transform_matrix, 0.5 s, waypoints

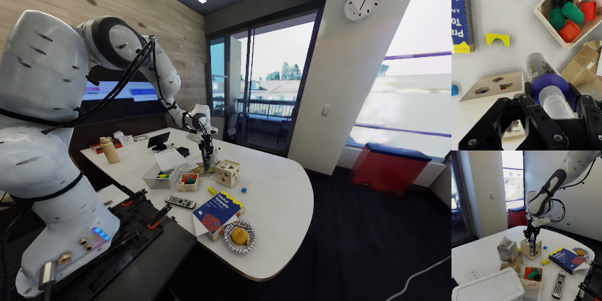R 602 -27 236, 0 0 -100, 23 97 0, 50. Camera -1 -538 660, 78 45 -44, 50 -87 -1
matrix: -0.974 0.228 -0.001 0.602 0.228 0.974 -0.003 -0.027 0.000 -0.003 -1.000 0.236; gripper: 0.050

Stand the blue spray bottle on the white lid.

matrix: -0.974 0.229 -0.001 0.584 0.229 0.973 -0.006 0.058 0.000 -0.006 -1.000 0.281; gripper: 0.010
